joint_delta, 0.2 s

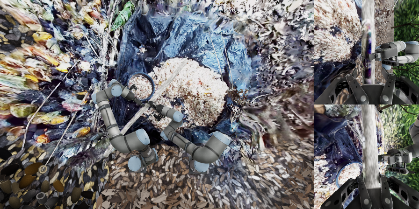R joints -40 -97 -118 15 99 -93, 489 164 465, 46 81 -36, 19 30 93, 46. L joints -65 -106 -70 -144 61 76, 466 205 484, -41 -72 -56, -41 -41 82, 83. Camera 13 5 1970, 30 5 -95, 2 -100 -5

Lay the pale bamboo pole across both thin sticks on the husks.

R500500500500500500460 L481530429548486486460
